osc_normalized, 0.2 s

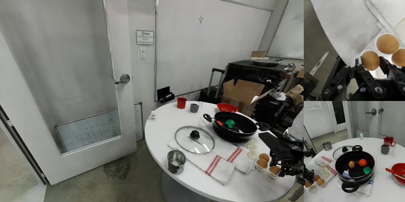R 280 22 45, 0 0 -100, 71 -70 0, 39. Camera 334 707 582, 72 -53 -45, -59 -81 1

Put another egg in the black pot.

[0.005, -0.005, 0.157, 0.000, 0.000, 0.000, 0.99]
